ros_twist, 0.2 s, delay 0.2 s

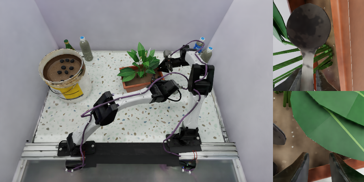R 445 -210 120, 15 93 -33, 98 -10 15, 20. L 332 -158 150, 86 -14 -50, -49 8 -87, 12. Camera -204 10 951, 50 -6 -86, -8 -100 2

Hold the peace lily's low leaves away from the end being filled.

right_twist: {linear: {x: 0.000, y: 0.000, z: 0.000}, angular: {x: 0.00, y: 0.00, z: 0.00}}
right_gripper: {position: 0.020}
left_twist: {linear: {x: 0.001, y: 0.001, z: 0.004}, angular: {x: 0.00, y: 0.00, z: 0.00}}
left_gripper: {position: 0.001}
